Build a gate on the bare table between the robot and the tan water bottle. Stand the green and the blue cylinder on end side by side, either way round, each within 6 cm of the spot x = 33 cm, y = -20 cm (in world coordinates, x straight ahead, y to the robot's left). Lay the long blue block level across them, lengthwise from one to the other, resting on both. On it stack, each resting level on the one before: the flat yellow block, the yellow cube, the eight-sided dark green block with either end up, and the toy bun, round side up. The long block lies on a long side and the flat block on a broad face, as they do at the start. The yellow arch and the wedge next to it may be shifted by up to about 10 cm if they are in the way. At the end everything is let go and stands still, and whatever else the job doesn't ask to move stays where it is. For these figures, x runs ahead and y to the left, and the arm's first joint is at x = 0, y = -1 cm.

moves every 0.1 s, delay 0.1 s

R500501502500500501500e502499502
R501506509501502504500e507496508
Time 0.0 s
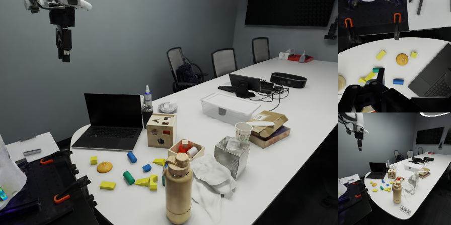C526 R409538422486598484443505582087e353454335

R502512519503504508500e515492518
R504520532506508513500e526487530
R509527544508512517500e538484542
R515534553509516521500e552483552
R522541561509520525500e565485562
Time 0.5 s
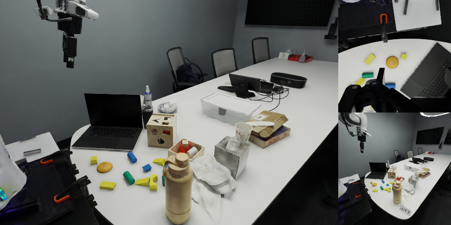C526 R409545431472596493452492587087e361452343

R531550565510524527500e577490568
R540559566510528527500e588499571
R550569563509532527500e596509570
R558579557507535526500e601521568
R564590548505538525500e603534564
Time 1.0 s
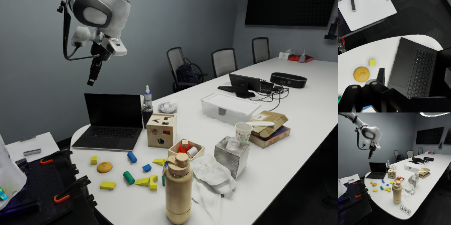C526 R422567452446581521494471596087e387452363

R566601537502540523500e602545556
R566609524500542521500e600556546
R562614510498542519500e593564537
R555616498495541517500e585569528
R546614487493538515500e574571520
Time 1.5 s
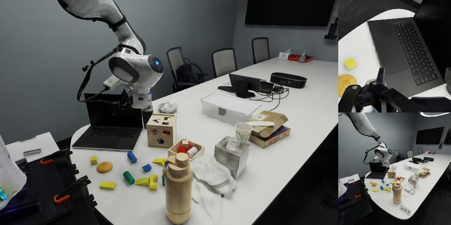C526 R444607456446568551551479583087e419468380

R537608478491535513500e563569514
R528598474491530511500e551564509
R520583474492525509500e540556505
R514565479493520506500e529545503
R511543487495514504500e518530502
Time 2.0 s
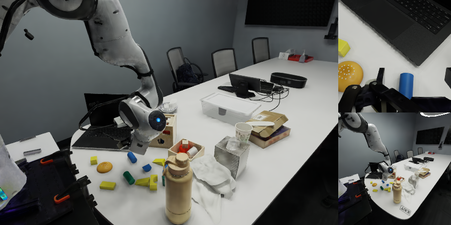C526 R452643444457567561581498559087e439488383

R509522496497508501500e509517502
R509508502499504499500
R508501504500503499500
R507499504
R505500503
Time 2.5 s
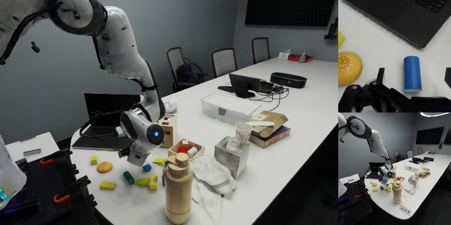C526 R453649443460568562584501554087e442495384

R504500502
R503500502
hold
hold
hold
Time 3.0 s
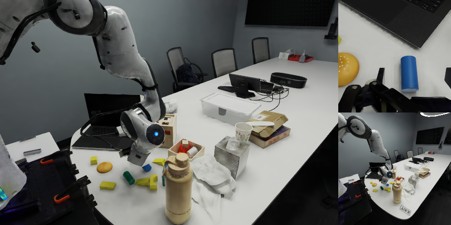C526 R455649443461568562585500553087e442495384

hold
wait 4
R499509500499500500467
R499515500499500500467
R498520500500500500471
R498522500500500500480
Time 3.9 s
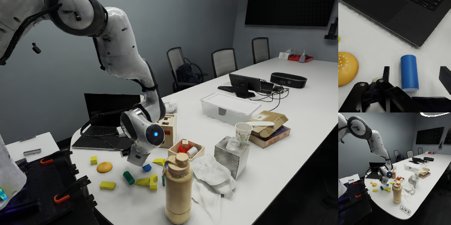C526 R454651443461568562585501552066e443496384

R499520501500500500489
R500517501
R501515502
R501513502
R501513501
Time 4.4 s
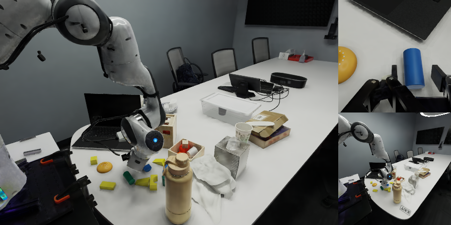C526 R454657443461568562585502552054e445501385

R500511501
R500509501
R501506501
R501504501
R501502501
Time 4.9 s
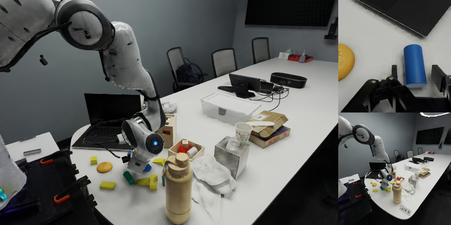C526 R454659443461568562585502552054e446503385

hold
hold
hold
hold
hold
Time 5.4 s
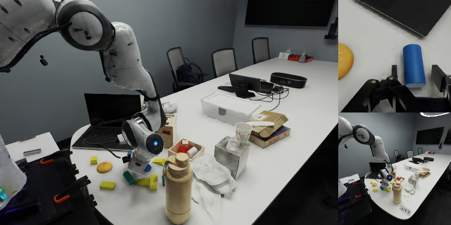C526 R454659443461568562585501552054e446503385

hold
hold
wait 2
R500500499500500500460
R500500499500500500460
R500500499500500500460
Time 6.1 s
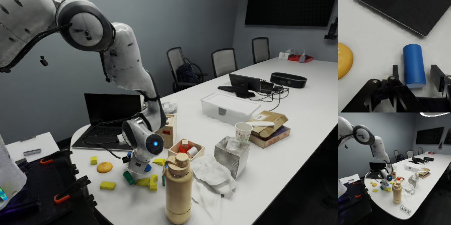C526 R454659444461568562585501552042e446504385

R500500499500500500460
R500500499500500500467
R500500499500500500470
R500500499500500500470
R500500499500500500470
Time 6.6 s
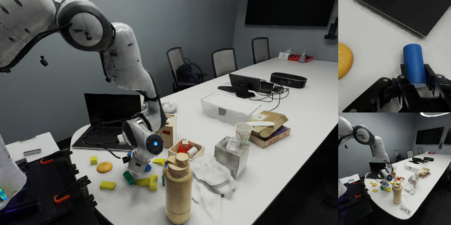C526 R454659444461568562585501552030e445502385

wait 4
R500477499
R500455499
R502450486493501497490
R502451471485503495490
R500460458477504493490
R497468451474504493490
R495474449473504493490
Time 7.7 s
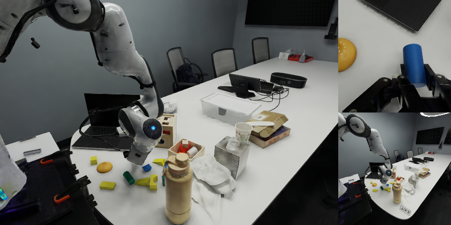C526 R459650435470580552587501549030e438491386

R496478448473504493490
R498481447473505492490
R499483448473505492490
R499484449474505492490
R500485450474505492490
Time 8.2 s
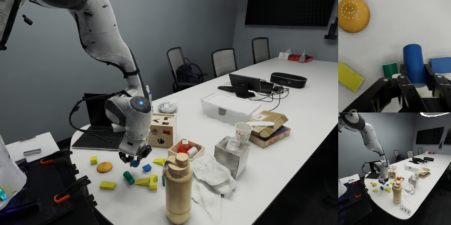C526 R461647416483596522590506543030e427482393

R500486450474506491490
R500488451474506491490
R500490452475506491490
R501493452475506491490
R502498450474505490490
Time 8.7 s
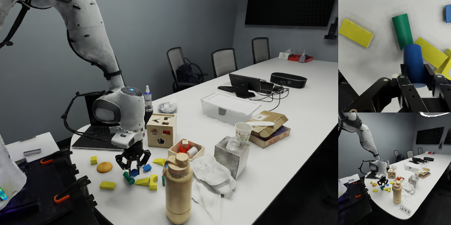C526 R464644397496600491594507535030e415482405

R504502448473505490490
R505506447472505489490
R506509447471505489490
R504508460479504493490
R504510463480503494490
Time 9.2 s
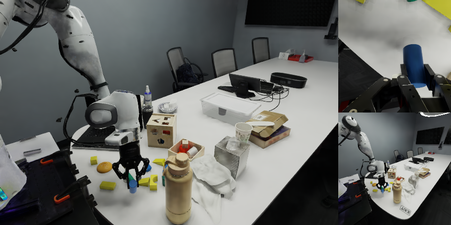C526 R466644380508592461596503527030e400492421

R504511467482504495490
R505511469483505496490
R504509477486504497490
R502511482487503498490
R501512486489503498490
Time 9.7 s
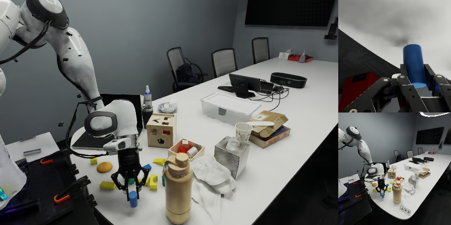C526 R468647371513583445597500524030e391507430

R499512487489503499490
R499512488490503499490
R499511489491503499490
R498510489491503499490
R498509489491503500490
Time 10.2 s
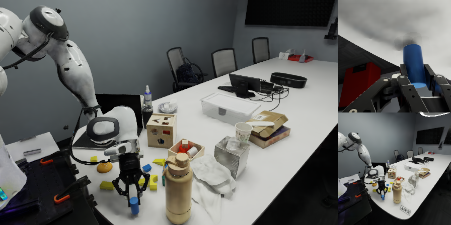C526 R469651368515578439597499523030e387516433

R497508489492503500490
R497505491493503500490
R496503493495503501490
R495501495496503502490
R494501496497503502490
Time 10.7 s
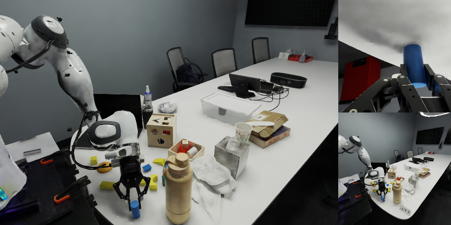C526 R470653367516575435597498522030e384522434

R494500496497503502490
R493500496497503502490
R495500496498502502490
R497500498
R498500499
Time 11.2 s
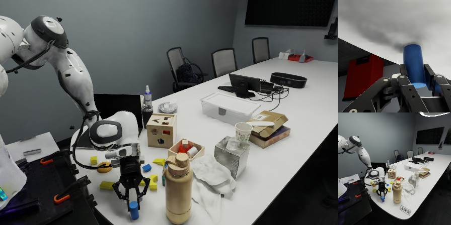C526 R469653366514573433598500520030e384522434

hold
hold
hold
hold
R500501500500500500525
R500501500500500500525
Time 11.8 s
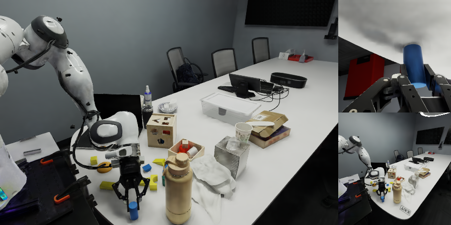C526 R469653366513573433598500520030e384522434

R500478500500500500525
R500456500500500500517
R494452514501497500509
R483458529503493502500
R475470538505490504500
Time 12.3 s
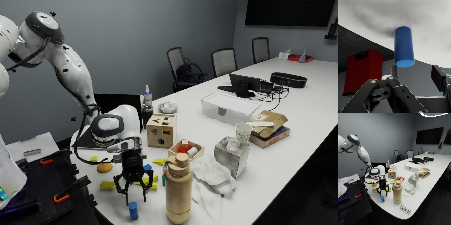C526 R472642368517572432598498522055e378518434

R471480543505489505500
R473485543504488505500
R475488542504489505500
R477492542504489505500
R478495542504489505500
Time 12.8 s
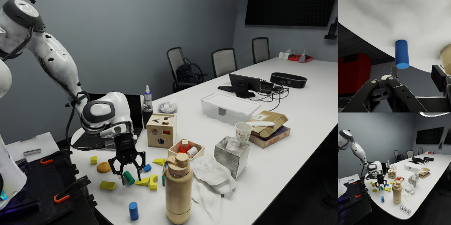C526 R464638386524575438594499535055e365510432

R479497542504489504500
R480501543504489504500
R481506544505489504500
R482509542504489504500
R485509532504491504500
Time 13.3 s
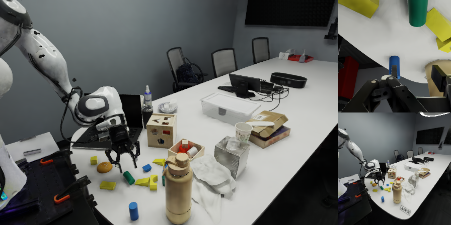C526 R459639401530577444588499547055e357508430

R489513524503492504500
R492516518503493503500
R494518515503493503500
R497518513503493502500
R500517511503494502500
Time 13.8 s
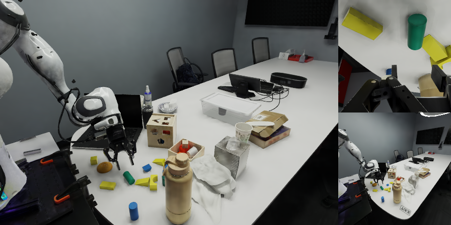C526 R454644408532579448585501553055e355508429

R502515509503494501500
R503514508503494501500
R503514508503494501500
R502514508502494501500
R502512507502495501500
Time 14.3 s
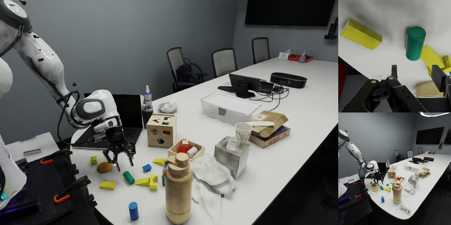C526 R454647410533580450583501555055e356509430

R503510506502496501500
R503508504502496501500
R504507503502497501500
R503506503502497501500
R503506503502497501500
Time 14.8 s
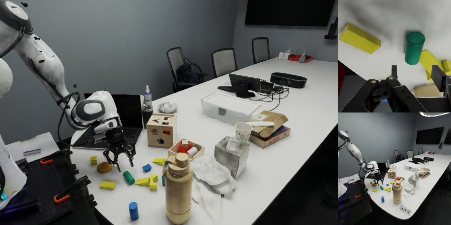C526 R454648411534580450582501557055e357510430

R502505502502497501500
R501504501
hold
hold
hold
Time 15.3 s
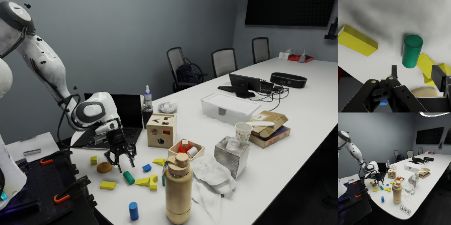C526 R455650412534581452581501559055e358511431

hold
R499507501
R499514501
R500518501
R502519500
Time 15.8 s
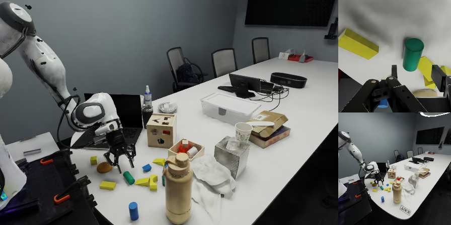C526 R454652412534581453581501559055e358512431

R503517499
R503514500
R503512500
R502511501
R501511501
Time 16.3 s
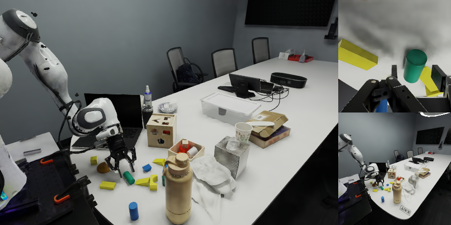C526 R454657412534581453580501560055e359517432

R501510501
R501507501
R502504500
R501502500
hold
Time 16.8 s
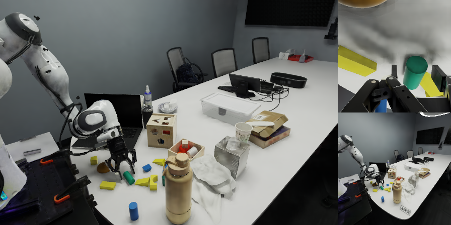C526 R454659412534581453580501560055e360519433

hold
hold
R501501500501502499460
R500501500501501499460
R500501500500501499460
R500500500500501499460
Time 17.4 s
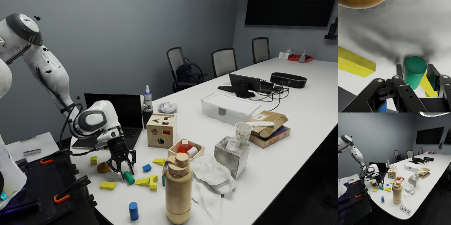C526 R454660412534581453581501559033e360519433

R500500500500500499467
R500500500500500500471
R500500500500500500471
R500500500500500500471
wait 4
R500477500
R500455500
R501450498499494506490
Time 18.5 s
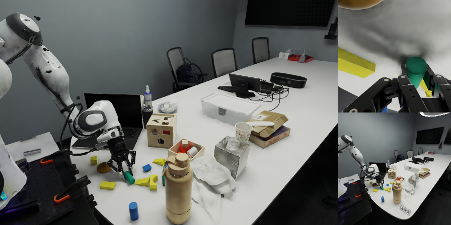C526 R456658413536581453581498559029e361517433

R496452495497489514490
R494462489496485521490
R496469486495483525490
R500475484496482527490
R502478484497482527490
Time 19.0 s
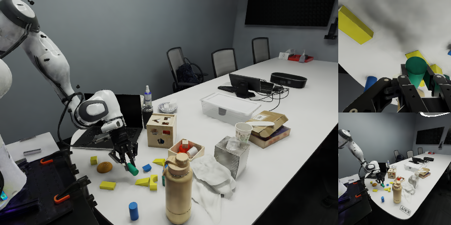C526 R459647411531584455568514572029e366506430

R502480484497482527490
R500482484497481527490
R498484485497481527490
R496485485497481527490
R496487485498481527490
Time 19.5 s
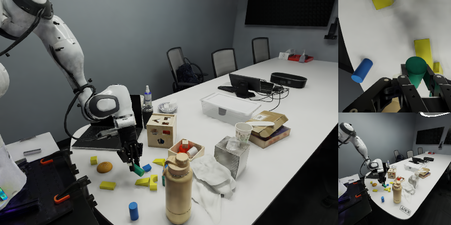C526 R465643404517588455541535584029e384495426

R497488486498481527490
R499489486498481527490
R500489486498481527490
R501489486498480527490
R501490486497480526490
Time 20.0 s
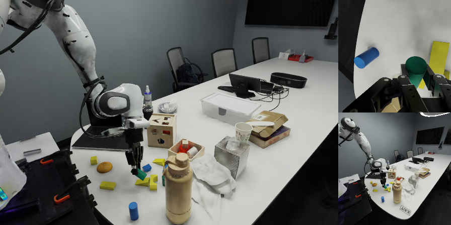C526 R468642398503589454512545588029e396490421

R501490485497480526490
R500491484497480526490
R500492483497480526490
R501493482497480525490
R501494482497480525490
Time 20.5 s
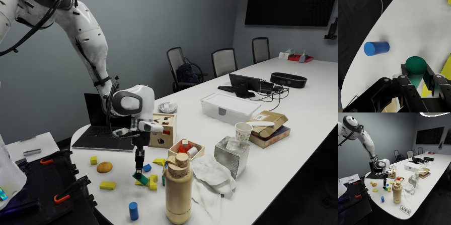C526 R470641392491586449478548585029e407490417

R501495481496480525490
R501496480496480525490
R502499479495480524490
R503502478495480524490
R502504478495480524490
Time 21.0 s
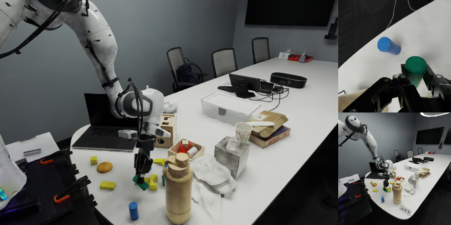C526 R471642386481580444447540575029e415492414

R502506478494480524490
R502507478494479524490
R502509480494479524490
R502510481494479524490
R502506486495485518490
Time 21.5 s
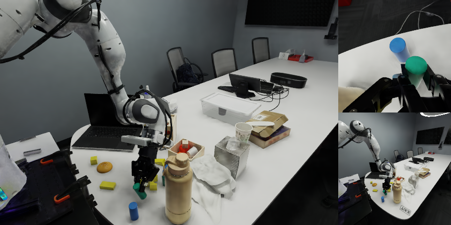C526 R471646379475572435421524557029e421499413

R502505488495486516490
R502504489495487516490
R501503490495487516490
R502501492495491512490
R502501492495491511490
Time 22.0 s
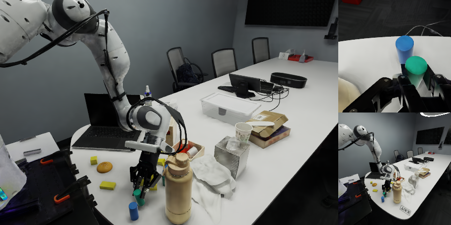C526 R471651377474566429411512544029e424505414

R502500493496491512490
R502501493496490513490
R502501493495490513490
R502499493495492510490
R502498494496494507490
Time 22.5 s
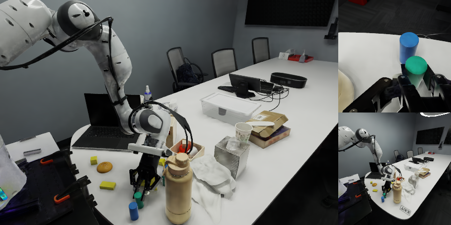C526 R471653376475561425406503534029e425509415

R501498494497496505490
R501498494497497504490
R501498494497498504490
R501498494497498503490
R501498495498499503490
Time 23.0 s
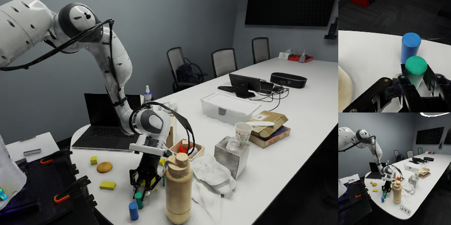C526 R471653376475560424405501532029e426511415

R501498496
R500498498
R500498499
R500498500
R499498501
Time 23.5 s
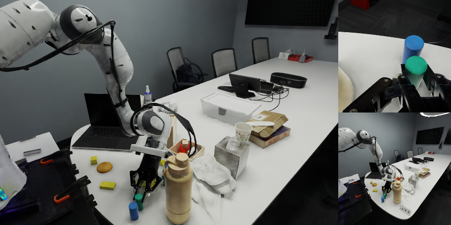C526 R472653375474558423405500532029e426512415

R499498501
R499498501
R500498501
R500498501
R500498501
R499498500
hold
R499498500500500500526
R499498500500500500526
R499476500500500499526
R499453500500500499519
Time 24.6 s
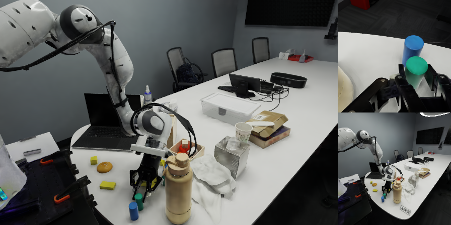C526 R472652375474558423405499532044e426509414

R501445513508499497510
R501444526516498496500
R502456537521497495500
R503468541523497494500
R502481533520497495500
